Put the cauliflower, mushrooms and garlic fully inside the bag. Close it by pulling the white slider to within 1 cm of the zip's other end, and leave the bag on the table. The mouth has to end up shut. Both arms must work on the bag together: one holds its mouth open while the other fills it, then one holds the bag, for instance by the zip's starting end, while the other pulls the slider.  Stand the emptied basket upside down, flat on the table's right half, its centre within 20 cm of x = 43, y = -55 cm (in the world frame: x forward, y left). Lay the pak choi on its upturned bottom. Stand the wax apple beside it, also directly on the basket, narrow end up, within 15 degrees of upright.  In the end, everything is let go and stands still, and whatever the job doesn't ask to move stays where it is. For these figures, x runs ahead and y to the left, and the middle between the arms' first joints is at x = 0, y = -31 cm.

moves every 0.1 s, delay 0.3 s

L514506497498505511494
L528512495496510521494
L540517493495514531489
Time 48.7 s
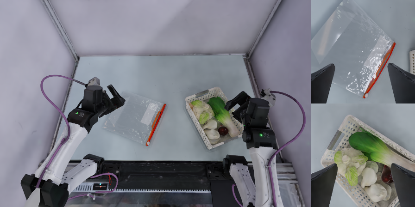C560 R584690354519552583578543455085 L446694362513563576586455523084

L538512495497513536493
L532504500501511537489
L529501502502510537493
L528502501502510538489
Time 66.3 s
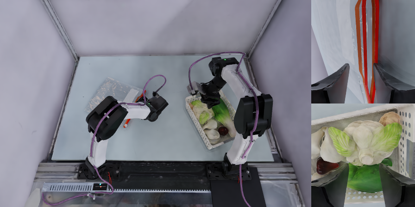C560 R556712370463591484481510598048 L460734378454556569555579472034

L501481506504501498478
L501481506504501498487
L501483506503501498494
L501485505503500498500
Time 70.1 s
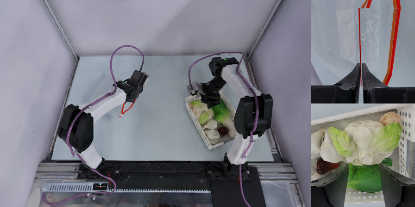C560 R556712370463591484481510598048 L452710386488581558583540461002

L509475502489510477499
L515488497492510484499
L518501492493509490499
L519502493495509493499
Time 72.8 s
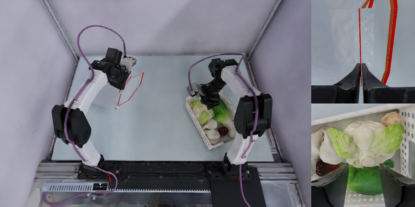C560 R556716369463591483481511598048 L451698389522587544587503451002

R500519504 L504492497491501484499
R500517504 L505493495491501485499
R500518503 L506492495491501485499
R499516502 L505492496492501486499
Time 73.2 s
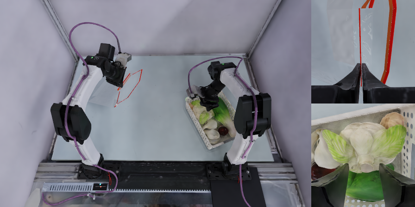C560 R556719370463591484481509598048 L450696390531587539587490452002

R499514501 L505491495491501485499
R500512501 L504490495490501483499
R500511500 L505490495491500483499
R500510500497500500483 L505492494493500487499
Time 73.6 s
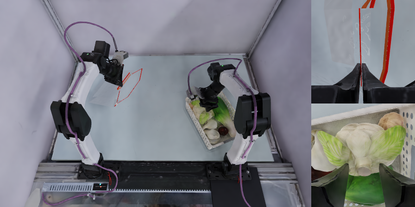C560 R556721371462592486481507598048 L451694390542585533585476453002

R500510499497500500483 L506494493495501491499
R500509499497500500488 L506495495496501493499
R500507499 L505495497497501494499
R500505498 L504497497497500495499
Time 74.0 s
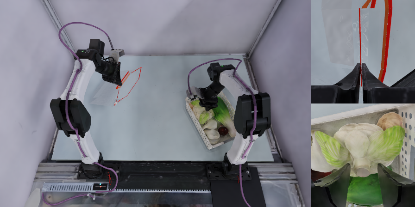C560 R556722371462592485481508598034 L450693390548583529583467455002

R500504498 L504497497498500495499
R500503498 L503497498498500496499
R500503498498500500483 L502498499499500497499
R500503498498500500483
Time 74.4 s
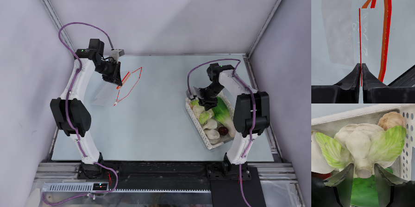C560 R555723371462591485481508598033 L451693389551582527582464455002

R500503498499500500486
R500502498499500500486
R500502498499500500486
R500502498
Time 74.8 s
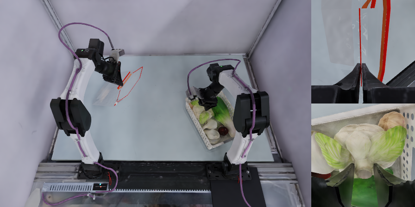C560 R555723371462591485481509598031 L452692389553581527581462455002

R500502498
R500502498
R500502498
R501502498
R501502499
R501502498
R500502498
R500502498
R500502498
R500502498
R500502498
R500502498
R500502498499500500514
R500502498499500500508
R501502498499500500506
R501501499
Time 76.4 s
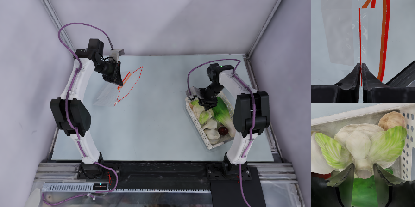C560 R555724371462591484481509598036 L452692389553580527581462455002

hold
hold
hold
R500500499499500499506
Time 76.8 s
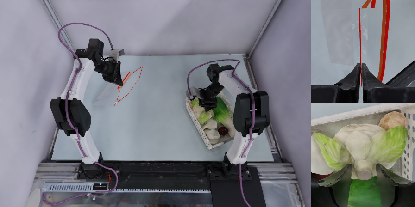C560 R555724371462591484481509598039 L452692389553580527581462455002

R500500499499500499506
R500500499499500499505
hold
R501498500
R501498500
R502498501
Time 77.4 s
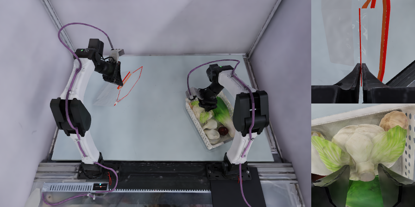C560 R555725371462591483481510598044 L452692389553581527581462455002

R504499501
R504499501
R503499501
R502498501500500500486
R502498501500500500486
R502498501501500500488
R501498502501500500494
R501498502501500500495
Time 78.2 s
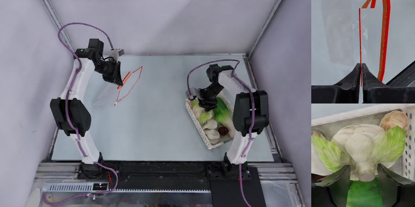C560 R556725370462591483481511598037 L452692389553581527581462455002

R501498502501500500495
R501498502501500500480
R500498502
R500499502
R500499502
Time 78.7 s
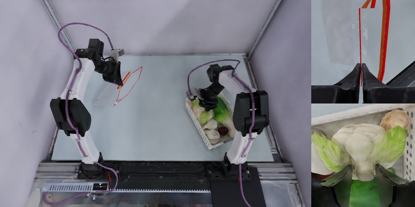C560 R556725370462591483481511598036 L452692389553581527581462455002

R500499502
R500499502
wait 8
R500483500500502501490
R500466500500504501490
R500447496499509504490
R501435489496514507490
R494430482490523510490
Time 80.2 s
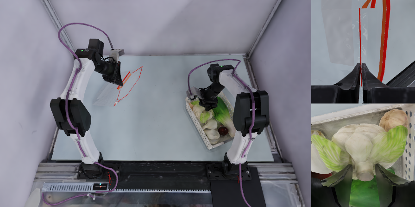C560 R556720373462591485482508598036 L452692389553581527581462455002

R486427479486529514490
R469434480480536516490
R457443480474540518490
R445452484468545520490
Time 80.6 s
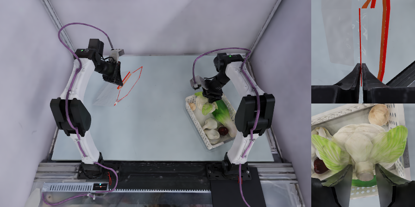C560 R557701374454588492500509600036 L452692389553581527581462455002

R438460489463547521490
R431466493460549522490
R430466497459549523490
R430463502462549524490
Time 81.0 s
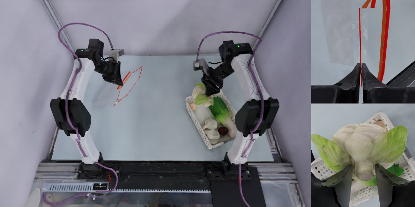C560 R547688373441580497531527591035 L452692389553581527581462455002

R429460508466549526490
R429459509471546532490
R428456508476544537490
R426452512483543545490
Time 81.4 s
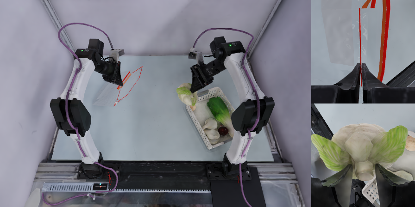C560 R528682373427568501560564548035 L452692389553581527581462455002

R423448517489543551490
R420446521493543556490
R417444523495545561490
R416442525497549564490
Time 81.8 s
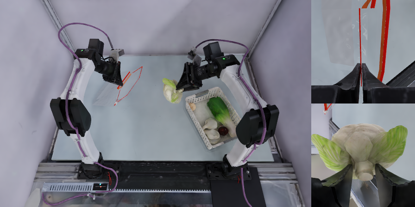C560 R515678372418555517557581515035 L452692389553581527581462455002

R414438525498552568490
R416434528500553569490
R419431530501553570490
R425435535502549568490
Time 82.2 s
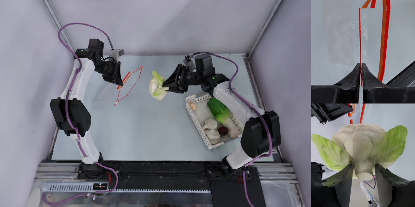C560 R495679376414535538535593494035 L452692389553581527581462455002

R432448540501545563490
R458459534500535552490
R488459526502526539490
R514443517506517529490 L502499499
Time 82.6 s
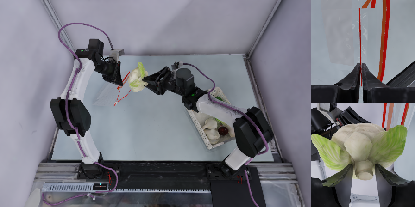C560 R470676382424506565497599487035 L451692389552581527581463455001

R520439514509513523490 L509498497500503498499
R515447507509508518490 L508498497
R511455502508505515490 L505498498
R508461499507503512490 L502498499
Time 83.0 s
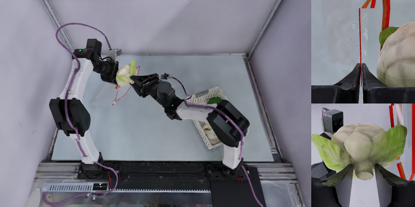C560 R467674387435496576479597487035 L450693390552581528582463456002

R506468497506501510490
R504474496505500507490
R502481495504499504490
R500491496503499502490
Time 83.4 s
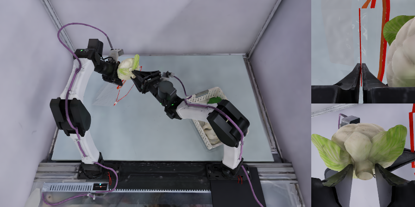C560 R469667388439488579470595491035 L451692389553581527581462455002

R499499498
R497506499
R497509500499499497490
R497509500498499497490
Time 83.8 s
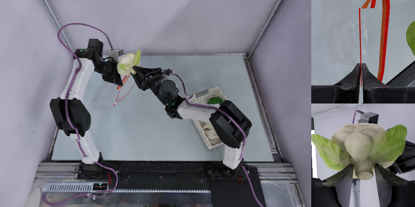C560 R470661387440481578465593495035 L451692389553581527581462455002

R497509500498499497490
R497519503498499497490
R497530506498500497490
R497540509
R496550511498500497490
R498557509498499497490
R500558506498499496490
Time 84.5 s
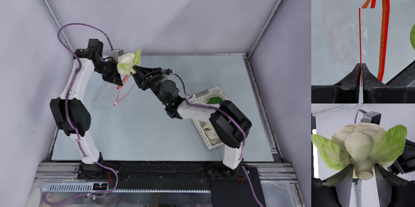C560 R469663388440480578464593496034 L451692389553581527581462456002

R502555499496499493490 L499499501501500502499
R503551494494499490490 L499499501501500503499
R504547490491498485490 L499500501502500504499
R504546488488498481490 L499500501503499506499
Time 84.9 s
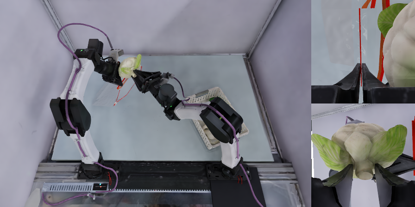C560 R469675390441483579466594494034 L451692389553581527581462456002

R502547487484498477490 L498501501505499507499
R502543486483498476490 L497501502506499508499
R502545486482498475490 L497501501506499508499
R500551485480497473490 L496500502507498509499
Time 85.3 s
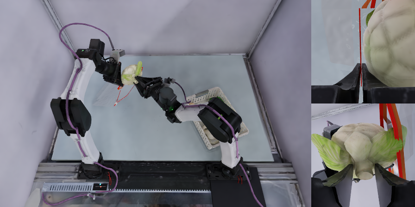C560 R470685389440497580477596486034 L452693389551582526581464455002

R498554485479498472490 L496501502507498509499
R498556484478498471490 L497501502508498508499
R500559481477499470490 L500502501508498507499
R502563478476499469490 L503501501508499506499
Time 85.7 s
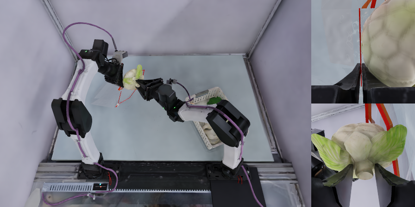C560 R471690387441520578494596471034 L452695388544585528584472453001

R503567475475499468490 L506500500508499506499
R504572473474499467490 L509500499507499505499
R505569474477498472490 L510498498506500502499
R503575476479497473490 L513498497507500501499
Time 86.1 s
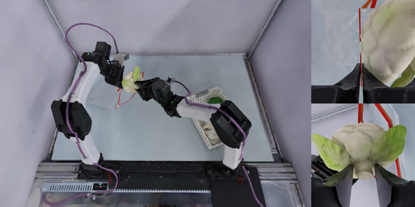C560 R470693387446536576506592461034 L451697388537588531586481453001

R502571477482496478490 L514495498506500498499
R500578479482496476490 L516498497506500498499
R501572478484495479490 L517494498505500496499
R499573481487494480490 L520498496505500496499
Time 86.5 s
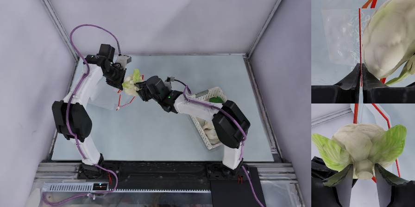C560 R470697386454550573517586452034 L450700387530589533587489452001

R498570483489493482490 L522499495505500495499
R496566485492493483490 L522502495504500495499
R496558486493493485490 L521499495503500494498
R497553487495493487490 L523499493502500493498
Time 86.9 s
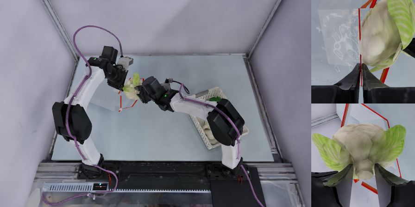C560 R470705386458558570525581447034 L452701387526590536587494452002

R496549488496492489490 L524499491501500492498
R495544490498492491490 L522500491501500492498
R496539492499493493490 L519501493501500493498
R498538494500494494490 L513502496502499495498
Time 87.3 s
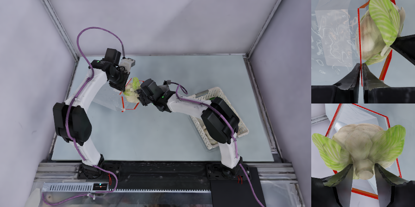C560 R469713386460562568532578447034 L453702387524589538587497451003

R500536496500495494490 L508502498503498497498
R500537496500495495490 L508501498502498497498
R501535496499496495490 L507500498502499497498
R503533495498497494490 L507500498501499496498
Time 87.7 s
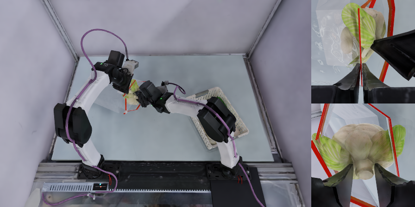C560 R467715386458561567535579450034 L457703385527589538587495450003

R504533494497497494490 L506500498501499496498
R505533493496498494490 L506500498501499496498
R505533493496498494490 L506500498501499496498
R505533493496498494490 L506499498501499496498
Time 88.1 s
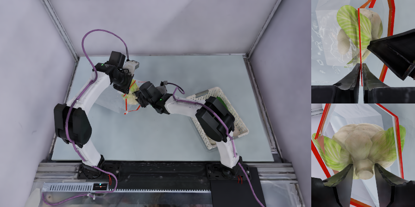C560 R466716387456559568535581452034 L457704385526589538587496450003

R505531493496498494490 L506499498500499496498
R506527493496498494490 L505497499500499497498
R507521494496499494490 L503496500
R507516494497499494490 L501496501
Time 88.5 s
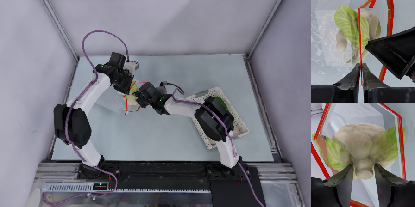C560 R466719387456559568535581453034 L458705385527588539587495451003

R506513495497500495490 L500497502
R506511495497500495490 L499498502
R506510496497500496490 L499498502
R505509496497500496490 L498498502
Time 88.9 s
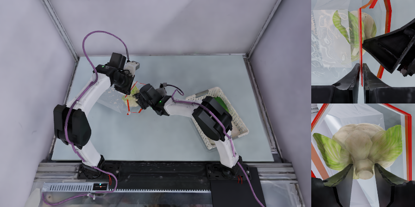C560 R466721386456560567537580453034 L459704384529588539587493452004

R504507497498500497490 L498498502
R503505498 L497499502
R502503499 L497498502
R501502500 L497498502
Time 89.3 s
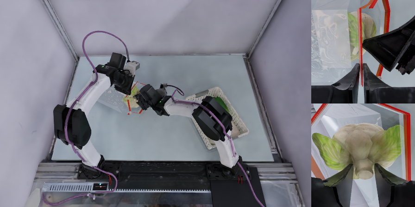C560 R467723385457562566539578451033 L460704384530587538587492451005

L498499502
L498499502
L498499502
L498499502
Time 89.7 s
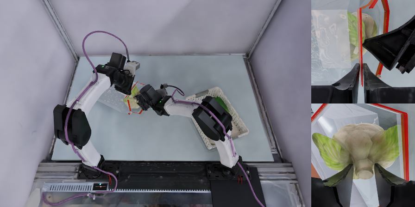C560 R467724385458563565540577451033 L460704384530587538587492451005

L498499502
L499499502
L499499502
L499499502
L498499502
L499499502
R500498500 L499499502
R499498501 L499499501
R499497501
R499497501
R499497501
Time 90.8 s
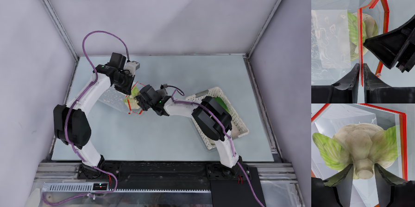C560 R468724385458564565541577451033 L460704384529587539587493451005

R499497501501500501514
R499497501501500501508
R499497501501500501506
R498495502
R498495502
R498495502
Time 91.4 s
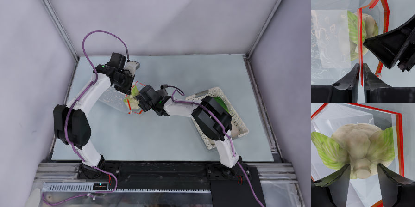C560 R468725384459565564542576450042 L459704384529587539587493451005

R498494502
R498494502501501502506
R498494502501501502506
R498495502501501502505
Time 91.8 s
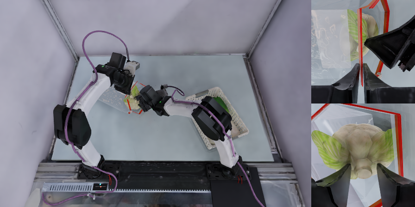C560 R468725384459565564542576450042 L459704384528588539587494451005

R498494502
R498495502
R498495502
R504485492
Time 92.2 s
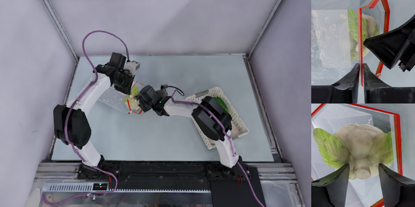C560 R468725384459565564542576450046 L459704384528588539587494451005

R511477482
R513474478
R515464473 L501499500
R515457473
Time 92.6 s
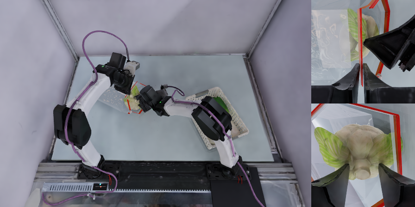C560 R470725382459565564542576450046 L459704384529587539587494451005

R516461477501501502500
R524465479499501499500 L499498500499500499497
R531469481497500497500 L498496500499500498497
R534477482496500496500 L497496500
